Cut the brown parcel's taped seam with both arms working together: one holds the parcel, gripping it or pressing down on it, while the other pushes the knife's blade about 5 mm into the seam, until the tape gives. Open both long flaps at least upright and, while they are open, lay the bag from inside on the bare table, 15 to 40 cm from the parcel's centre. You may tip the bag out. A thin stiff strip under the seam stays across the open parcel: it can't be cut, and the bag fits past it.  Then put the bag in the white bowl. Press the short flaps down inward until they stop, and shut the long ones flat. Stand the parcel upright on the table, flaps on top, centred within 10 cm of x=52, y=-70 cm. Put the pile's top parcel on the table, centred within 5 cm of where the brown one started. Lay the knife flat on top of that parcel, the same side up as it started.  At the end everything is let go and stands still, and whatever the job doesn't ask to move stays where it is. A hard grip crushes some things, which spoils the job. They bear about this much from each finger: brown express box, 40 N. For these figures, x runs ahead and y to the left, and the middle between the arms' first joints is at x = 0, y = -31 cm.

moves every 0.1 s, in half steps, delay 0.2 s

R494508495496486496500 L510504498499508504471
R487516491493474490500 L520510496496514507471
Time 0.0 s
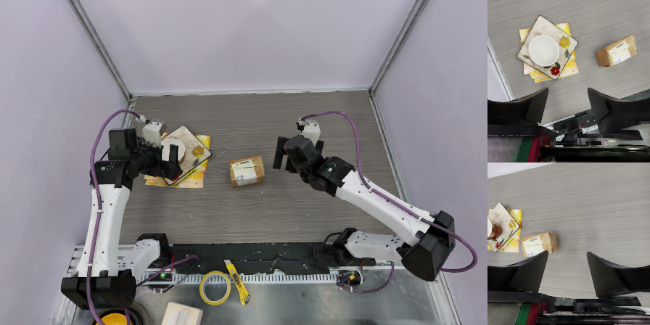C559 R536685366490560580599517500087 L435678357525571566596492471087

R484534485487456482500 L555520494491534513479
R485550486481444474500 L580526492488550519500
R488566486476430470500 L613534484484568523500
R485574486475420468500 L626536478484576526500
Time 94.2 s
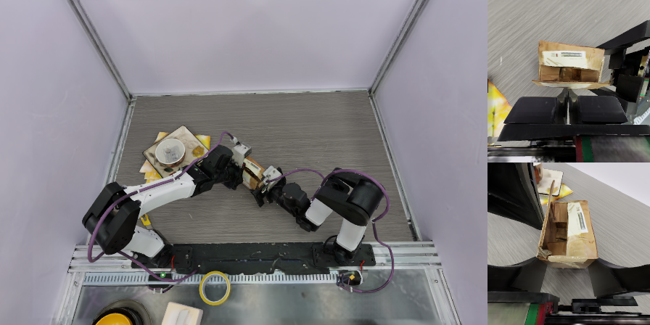C559 R509722362433523571571489570080 L495714360556569546574483435000

R488498489500492500490 L497482503
R488498489500492500490 L497456503
R490498491499492501490 L505426510507498493500
R496500496 L514390521512498487500
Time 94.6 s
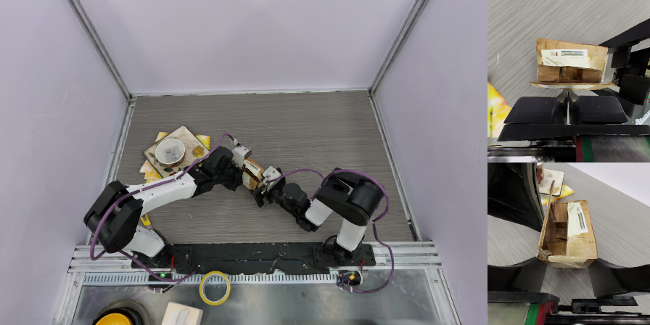C559 R508722361432523570569489571080 L494716360555571544574483435000

L520392529518498484500
R502500504 L523406532519498482500
R503500506 L523426532520498481500
R503498506 L523438532519498482500
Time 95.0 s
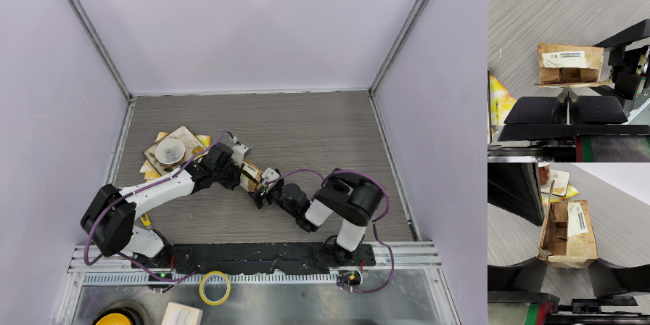C559 R507722359429523567567489574080 L492711358553574542575483435000

R505498507 L521442530516498482500
R506500508 L517450523514498485500
R510498512503510500490 L506476511507498493500
R513500515503512500490 L496502499
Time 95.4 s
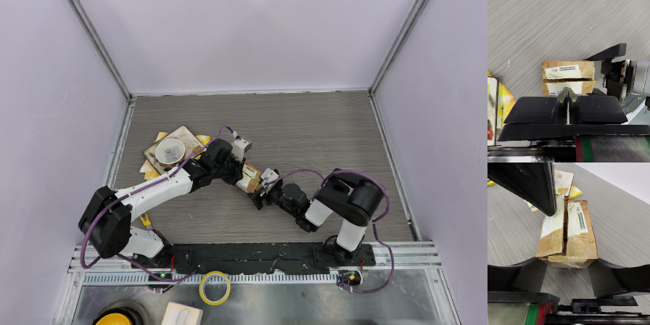C559 R506722358427523564564490576080 L496704362557567547573483434000

R513500515503512500490 L493514493494498503500
R515498516503512500490 L491518492493498505500
R515498516503512500490 L493518490493500505500
R513498515503512500490 L493518490495500506500
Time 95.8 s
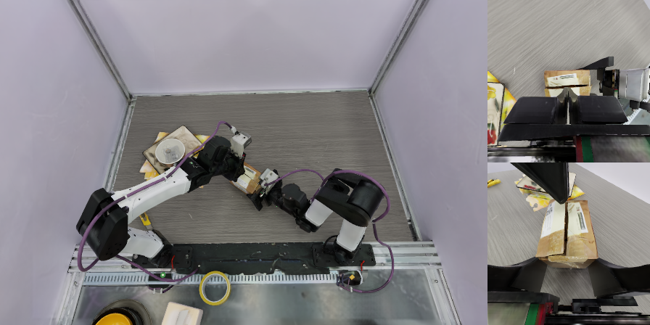C559 R505722358426523564563490577080 L497700363560563550573483434000

R513498515503512500490 L491518492495500506500
R510498512501510501490 L493516493496500504500
R506500508 L494514495
R503500506 L496512496
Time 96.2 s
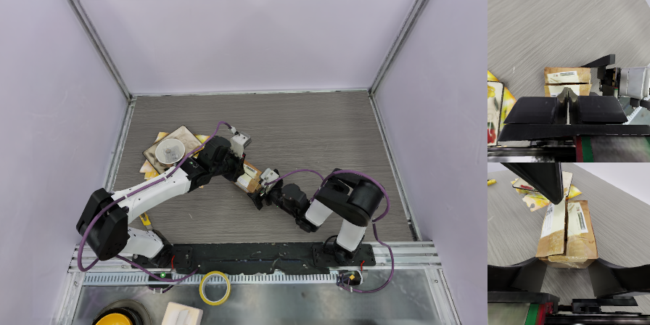C559 R506722359428523566566489575080 L496701363559564549573482434000

R501498501 L496510496
L497510497
L497508497
L499506499
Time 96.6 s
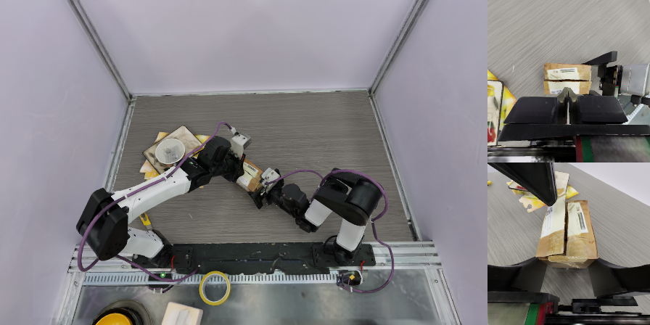C559 R507722360430522568567489573080 L496701362559565549574483435000

hold
hold
hold
hold
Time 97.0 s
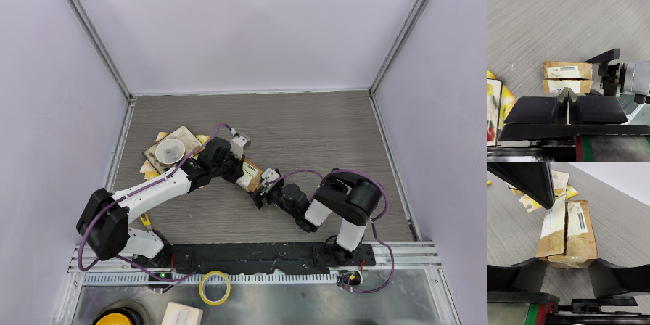C559 R507722360430522568567489573080 L496702362558565548574483435000

hold
L512508514503500497500
L522516526506502497500
L522530526506502497500
L518534519506502497500
L507536510506502497500
L503538506504502498500
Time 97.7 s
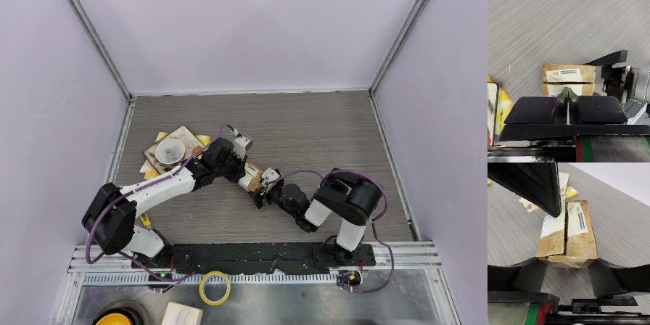C559 R507722360430522568567489573080 L497707364558566548574483435000

L503534503
L499536499
L488548486491502510500
L478558477485502516500
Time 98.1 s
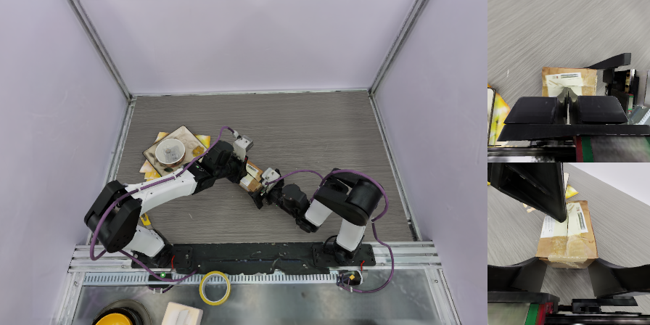C559 R507722360430522568568489573080 L499708366561561551573482434000

L475534474482502516500
L475510474482502516500
L479480478488502513500
L485452484492502509500
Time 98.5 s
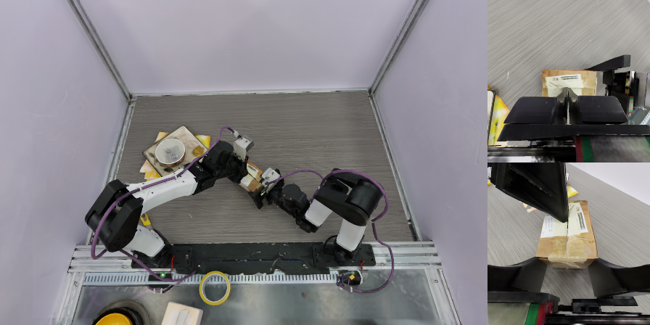C559 R507722360430522568568489573080 L499708366561560551573482434000

L490452488495502506500
L498454496
L501462501
L503468503
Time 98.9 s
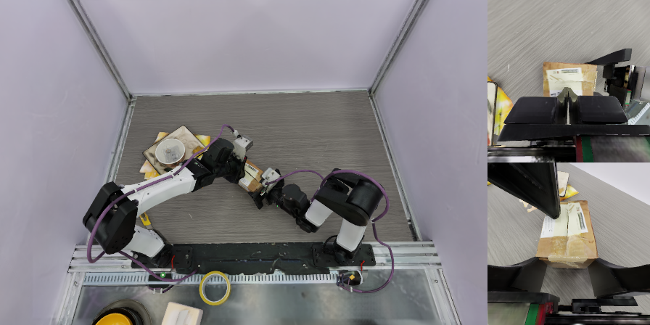C559 R507722359430522568567489573080 L497707364557567547574482435000

L506466505507502495500
L509462508508502494500
L509464508508502494500
L509472508507502495500
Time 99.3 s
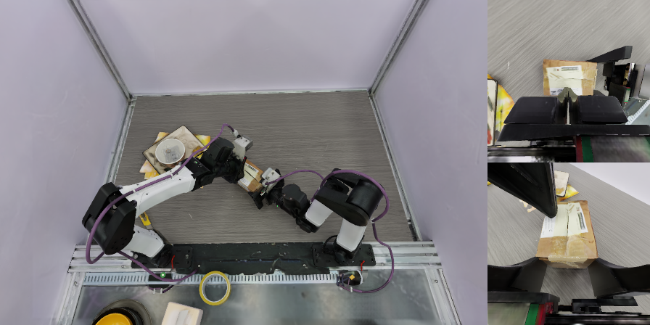C559 R507722359430522568567489573080 L496706363556568546574483435000

L504486504
hold
L500506497
L500506497
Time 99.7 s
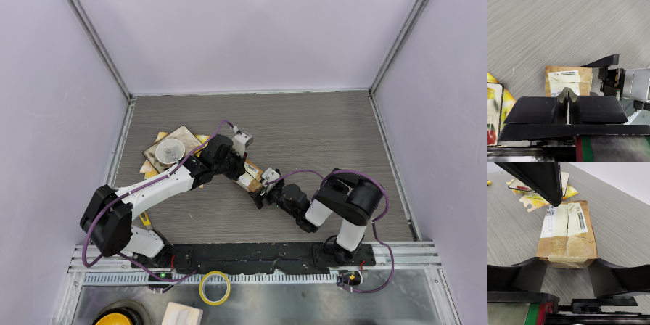C559 R507722359430522568567489573080 L497702364558565549573483434000

L500504497
L501504499
L500504497
L500504497
L500504497
L500504497
L499504499
L501504499
L501504499
L501504499
L499504499
L499504499
L501504499
R501510499497498494490 L493500493496500504540
R504522496494500492490 L484494488490498507540
R507514493491498489490 L443496488485488513540
R508504491490498488490 L405490494484480518520
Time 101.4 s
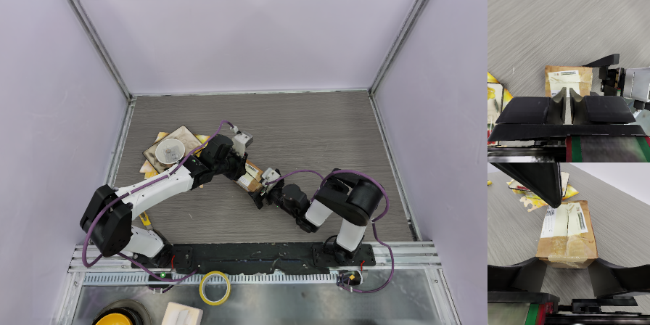C559 R507722359430522568567489573080 L497702364558566548574483434023

R518468513495504493490 L360488504484466518516
R523434534501512501490 L332488508482458519508
R555438588504530504490 L320502506480452522500
R583454628507544504490 L316518502474450525500
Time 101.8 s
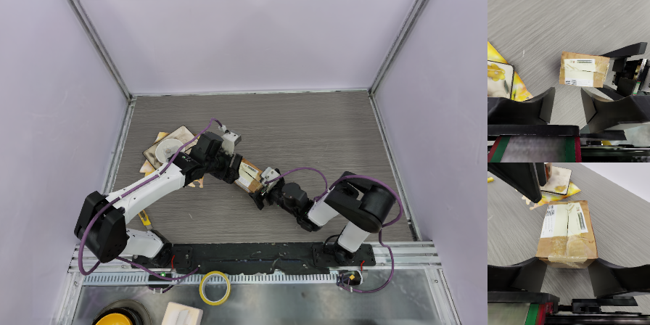C559 R508720359430526566566490574080 L483702364547573548582484445057

R614484648503554500490 L319540493466448525500
R626500643500554497490 L317552489461446524500
R630500631500552497490 L321558476457444523500
R634492623503550500490 L323562465454444520500
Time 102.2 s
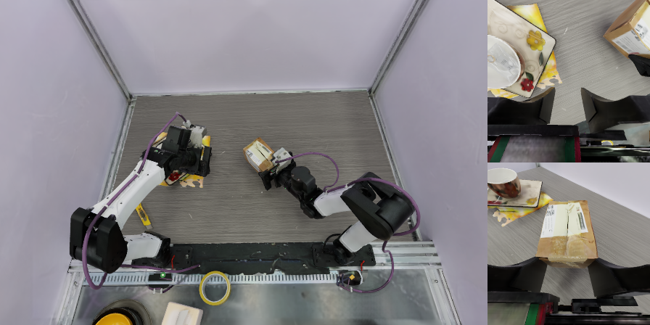C559 R521713376445523580581490558080 L455703367527582550595486472057

R645490614504550501490 L329562443450444516500
R652492607504548498490 L334556426448444512500
R658492594504548498490 L345550406447442508500
R662490584504548498490 L354546393446442502500
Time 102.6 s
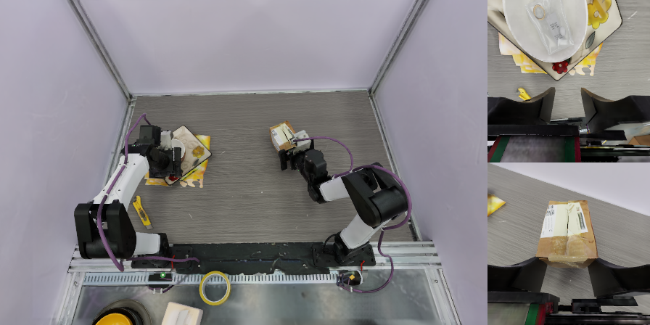C559 R543714395469525592593490534080 L427712363506593537599491506057

R668490571504546498490 L375538388450444498500
R675492564506546497490 L392532390453450495500
R671488557510544498490 L428522412464464494500
R662486554513542498490 L452512434472476495500
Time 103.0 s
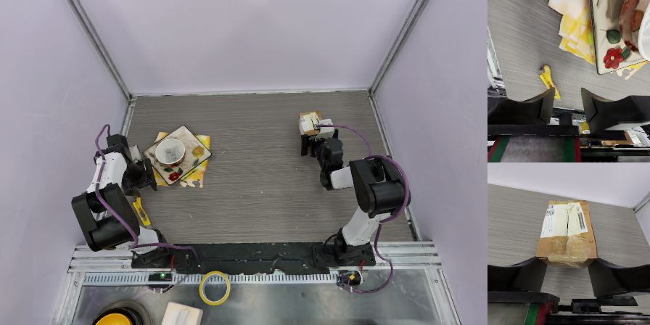C559 R569714407493525597599490509080 L404719350498599516591495541057

R611506539511528497490 L477502463483490498500
R566520528510518495490 L489496476487496499500
R528526517508508497490 L495494482489498500500
R516520512508506497490 L495494485490500502500
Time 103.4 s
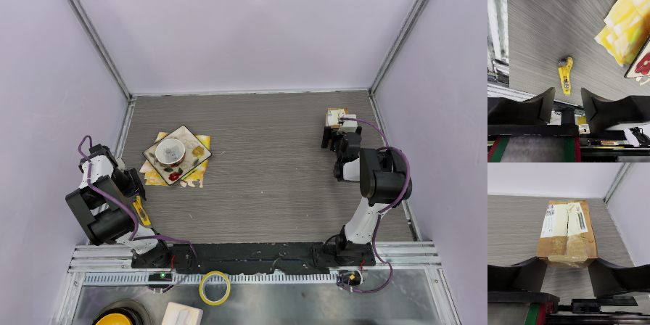C559 R591717412512526596599491490080 L397722342500600506585497553057

R513504512510504495490 L497496486492500500500
R513504507507504495490 L497496486492500500500
R512504505504504496490 L498496487492500500500
R513502504503504497490 L498498490494498500500
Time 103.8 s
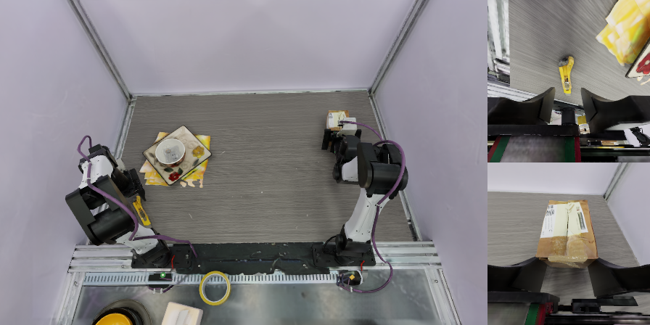C559 R592722414513525596599491489080 L397722341500600505585498553057

R511502502503504497490 L498498493
R511502502503504497490 L498500496
R511502502503504497490
R511502502503504497490
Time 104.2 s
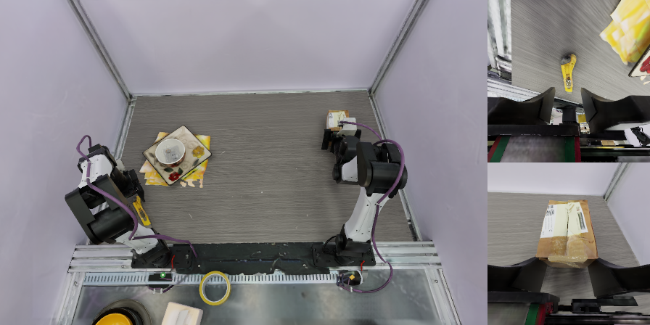C559 R592722414513524596599491489080 L396721340500600502585499553057

R511502502
R510502501
R508502500
R508502500
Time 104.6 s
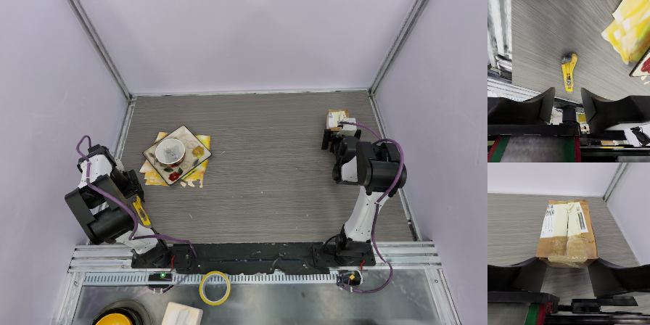C559 R592722414513523597599490489080 L396721340500600502584500554057

R508502500
R507502498
R506502500
hold
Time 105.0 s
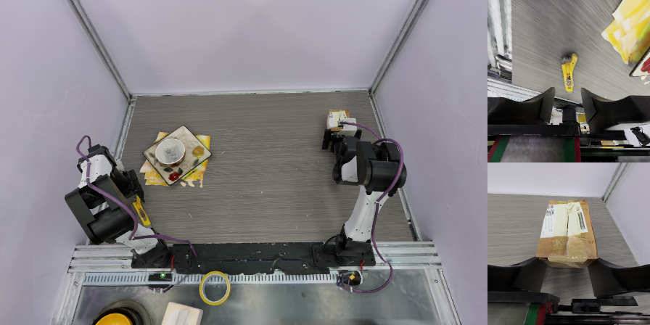C559 R593722414514522597599490488080 L396721340500600502584500554057

hold
hold
R500502500499502499514
R500502500500502500507
R498498490499500501507
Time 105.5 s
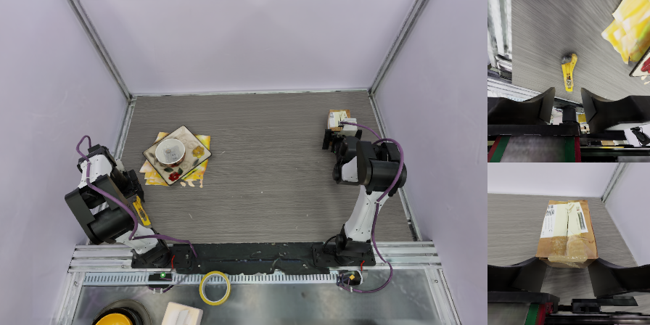C559 R593722414514522596599490488080 L396721340500600502584500554057

R495494482
R488492454496496502500
R481490426493496502500
R458482398487488505500
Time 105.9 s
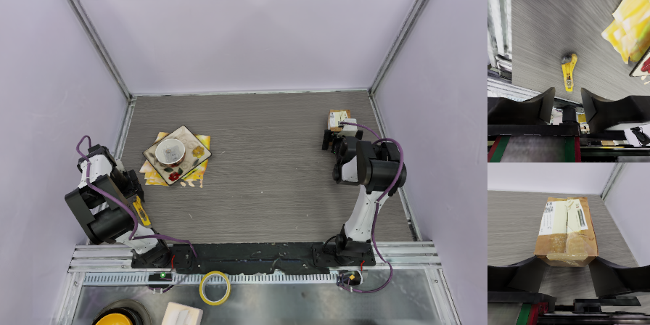C559 R594723413516524596599489487086 L396721340500600502584500554057

R436468392486480506500
R393450404488464508500
R358446412485450511500
R328446421484438512500
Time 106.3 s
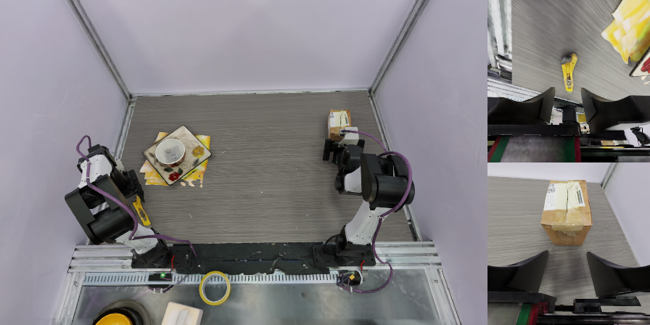C559 R591721399514531594599489489086 L396721340500600502584500554057

R323456418478436512500
R321466414474434511500
R321464417473432508500
R327458416478430504500
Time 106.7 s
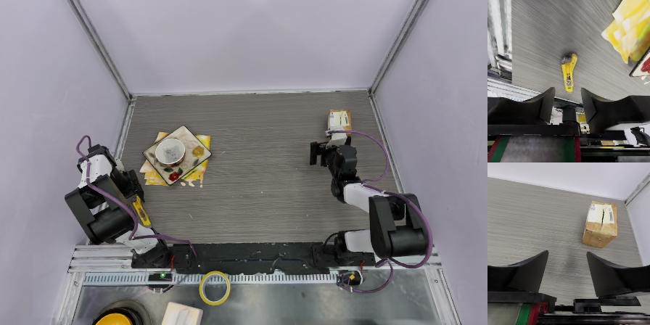C559 R568708390487532594598491516086 L396721340500600502584500554057

R329458411480426501500
R336476395481420491500
R341486383482416484500
R352494369486410476500
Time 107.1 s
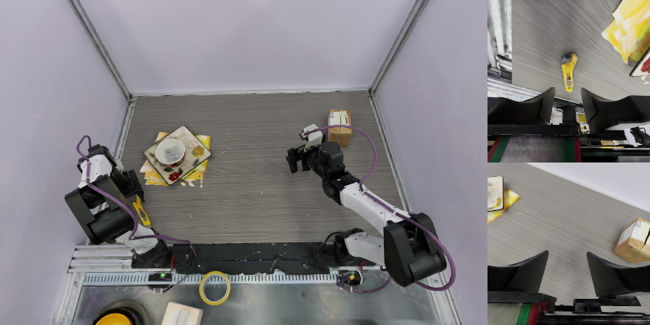C559 R542700380457539581587494549086 L396721340500600502584500554057

R361494361490408475500
R376496348492406473500
R389500340492404473500
R405500328495402473500
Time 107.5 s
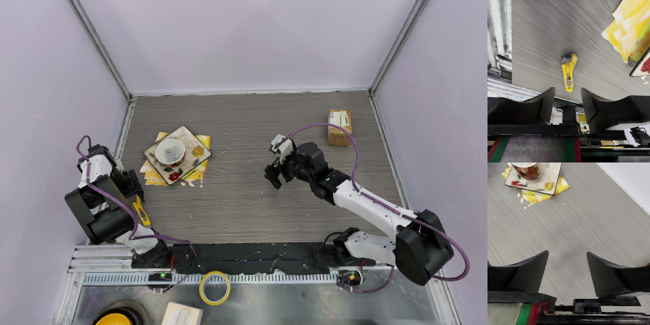C559 R519697363432549555558489581086 L396721340500600502584500554057

R418496321495402476500
R437492311496402478500
R451490308495402479500
R474488304496402480500
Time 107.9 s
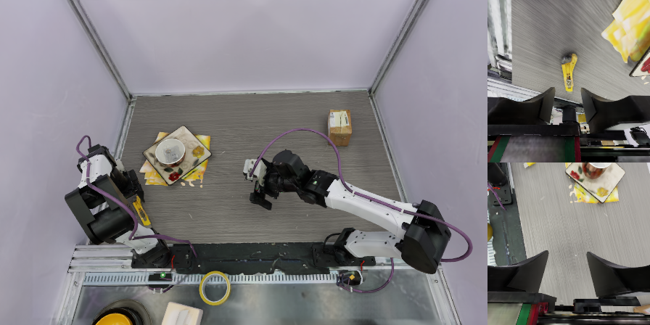C559 R503696340422559520514485598086 L396721340500600502584500554057

R489486302496402480500
R510484300495400482500
R526480301494400483500
R547478304492400485500
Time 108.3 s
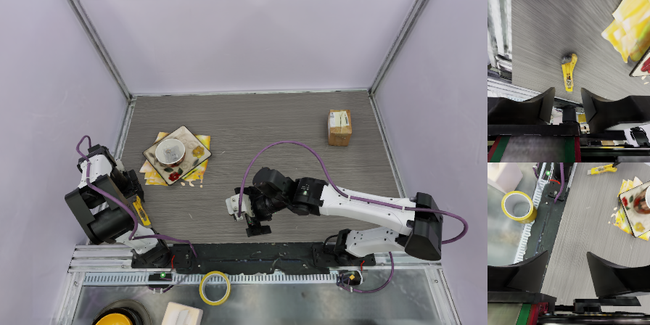C559 R496693313427567485467484593086 L396721340500600502584500554057

R564474306491400483500
R583470313491400483500
R596468319491400483500
R615464331488402484500
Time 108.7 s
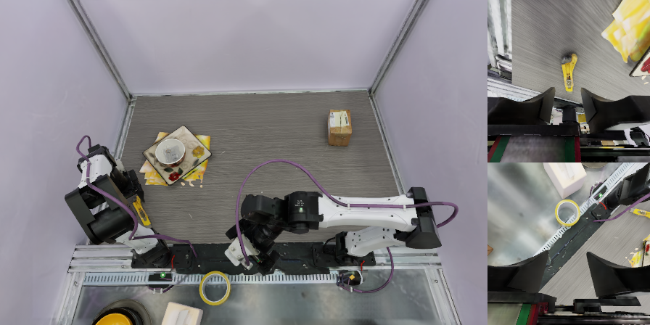C559 R499689286446572455426486566086 L396721340500600502584500554057

R628462338488402484500
R643462351485402484500
R653464358485402484500
R669470376484402479500
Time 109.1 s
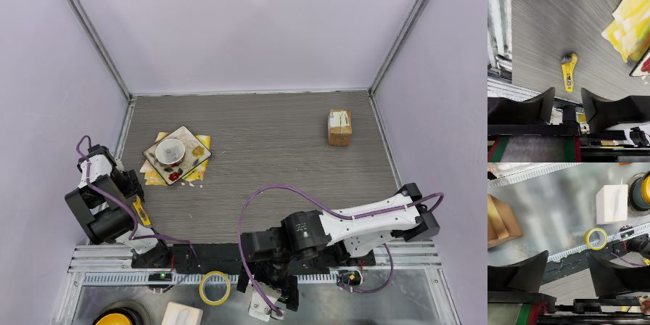C559 R511683261476573436404490524086 L396721340500600502584500554057

R680474391485404478500
R687474409483406477500
R692472424485408475500
R679470442485416475500
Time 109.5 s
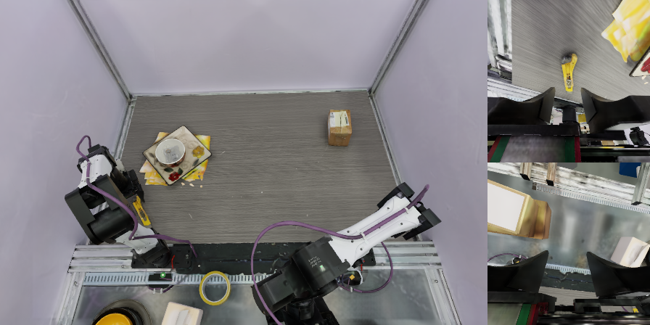C559 R531680242512572432403494476086 L396721340500600502584500554057

R664470455486426476500
R629476472489446476500
R601478485492460479500
R569482493494476480500
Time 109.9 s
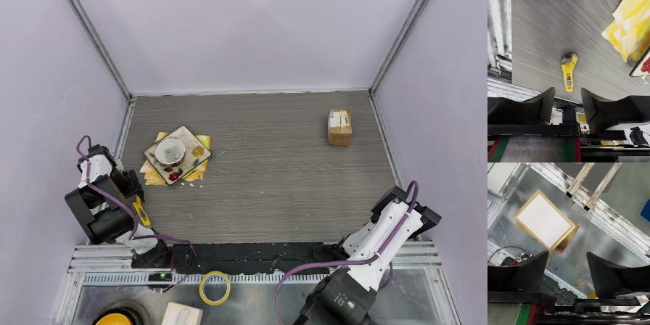C559 R553677231542569441421496439086 L396721340500600502584500554057

R548482498495486482500
R537484501495492482500
R534484501496494483500
R534484501496496483500
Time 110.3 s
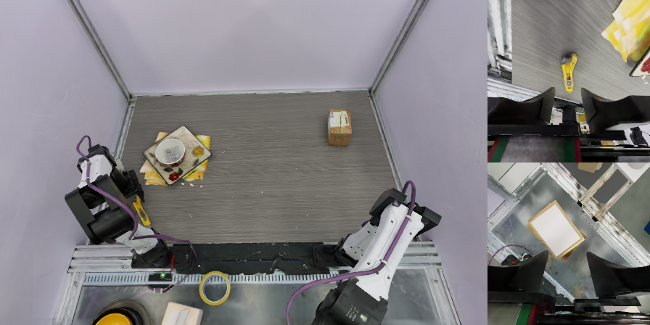C559 R560677230550567445428496430086 L396721340500600502584500554057

R535484500496496483500
R530486500495496485500
R524488500497498489500
R516492501498498493500
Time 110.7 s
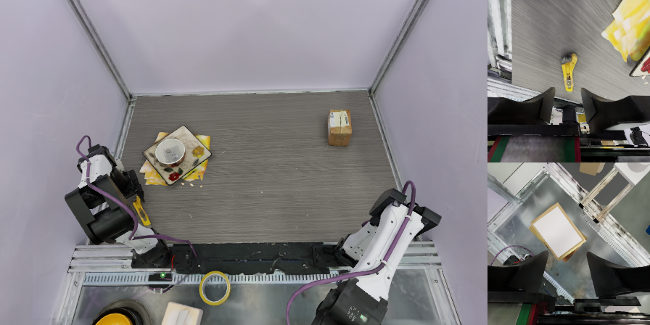C559 R561676230552565445429498430086 L396721340500600502584500554057

R508496500
hold
hold
hold
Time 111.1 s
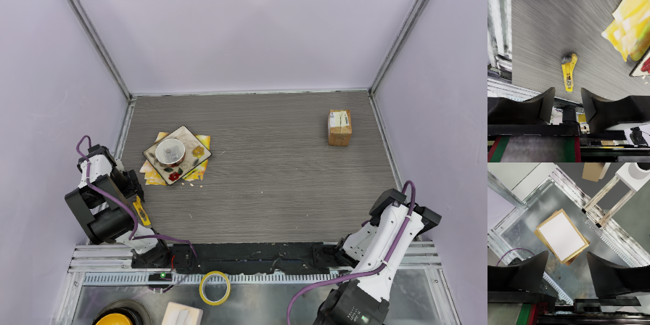C559 R564675230556562445430500429086 L396721340500600502584500554057

hold
R528502482499504501460
R556504462499506501460
R589508454497502503460
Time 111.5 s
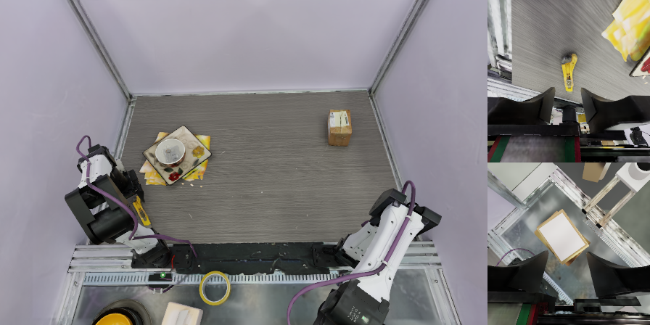C559 R565675230556562446430501429081 L396721340500600502584500554057

R594512454499504504460
R590518452499504504460
R587522447499506504473
R581524444495504506495
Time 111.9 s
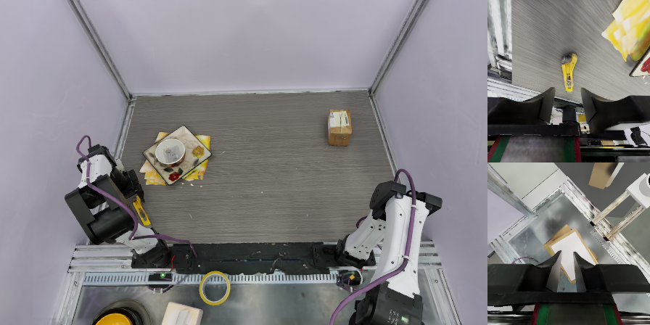C559 R582674226561561449436501423016 L396721340500600502584500554057

R578524442492504506500
R553544454492506506500
R534566466495508506500
R506570473495512506500
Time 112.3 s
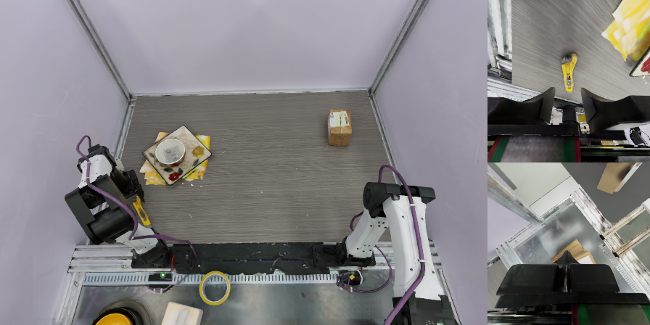C559 R600678222565561455442503419000 L396721340500600502584500554057

R490558472492512506500
R485544475490510507500
R487542482490506507500
R482532487490504507500
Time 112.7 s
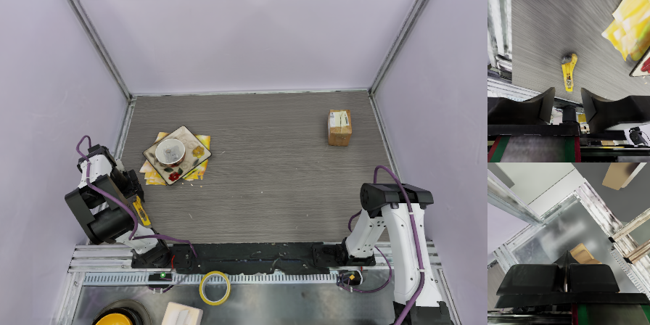C559 R604688222565563457442506419000 L396721340500600502584500554057

R477520490490504507500
R464508489490504507500
R453504489488502508500
R443506491490502507500
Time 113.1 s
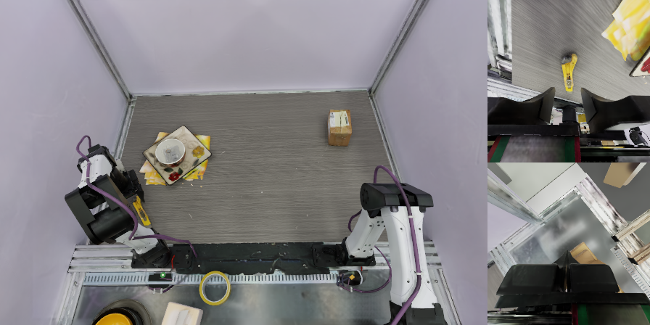C559 R604692223565563458441506419000 L396721340500600502584500554057

R443504497492500506500
R446506499495500506500
R445506501495498506500
R443504497497502506500
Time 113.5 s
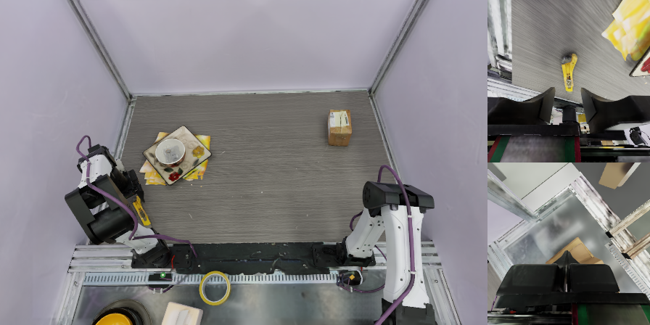C559 R597692223564562455440504420000 L396721340500600502584500554057

R442506492497504506500
R457506490497502506500
R470508491497500506500
R483508492
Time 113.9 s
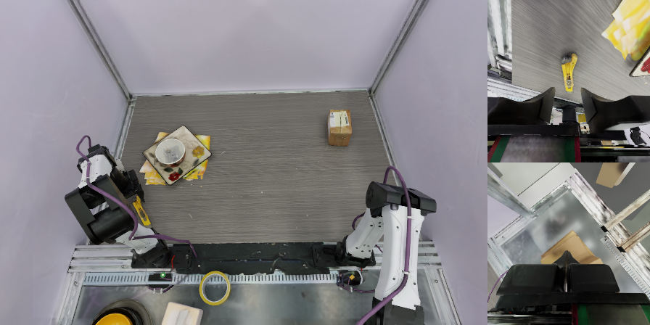C559 R590691223563562453439503421000 L396721340500600502584500554057

R484508491
R484508491
R484508491
R486506492
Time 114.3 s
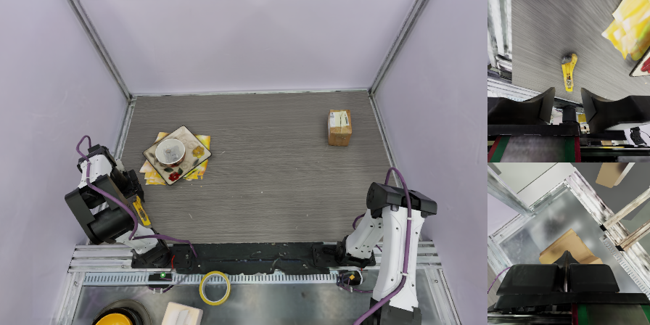C559 R589691223563562454439502420000 L396721340500600502584500554057

R487506493
R490504496
R493504496
R494504497
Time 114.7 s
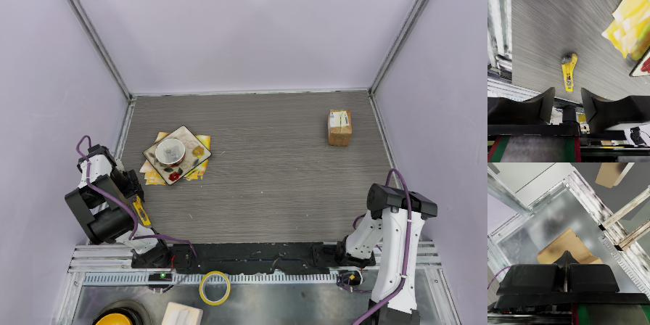C559 R588692222563562453440502420000 L396721340500600502584500554057

R494504497
R496504499
R496504499
R496504499
R496502499
R496502499
hold
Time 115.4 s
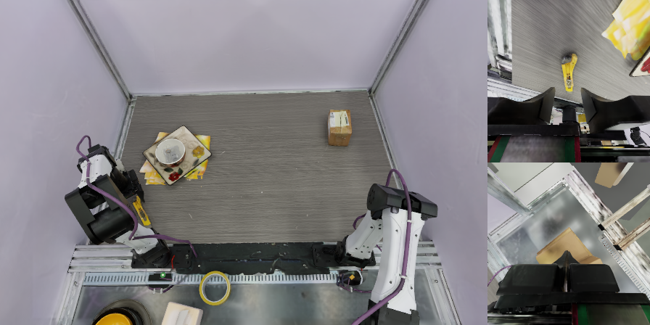C559 R588692222563562453439501420000 L396721340500600502584500554057

hold
hold
hold
hold
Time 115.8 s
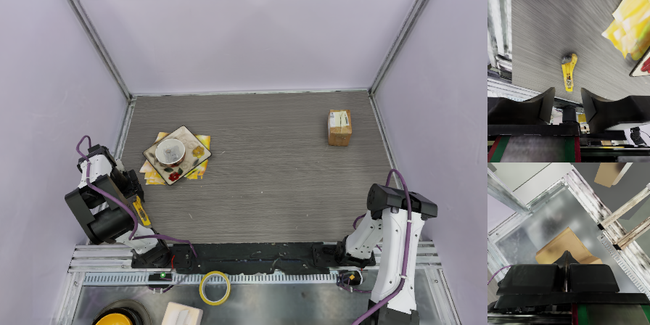C559 R587692222562562453439501421000 L396721340500600502584500554057

hold
R507496507504500498500
R515490511508500497500
R515470511508500497500
R516450512508500497500
R519430503508506491500
R520418499508512486500
R507440510520536472500
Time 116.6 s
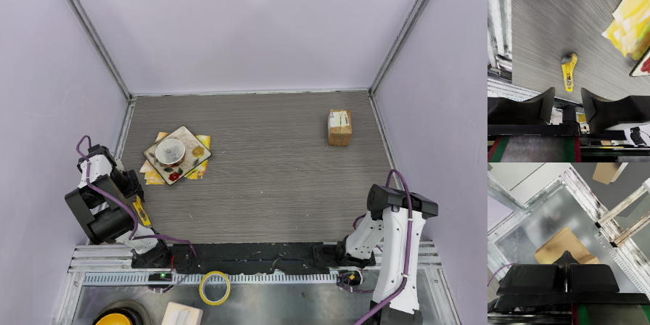C559 R586688221559564452438499422000 L396721340500600502584500554057

R495462523531556461500
R486480533538572450500
R477478533536582446500
R480476531532586442500
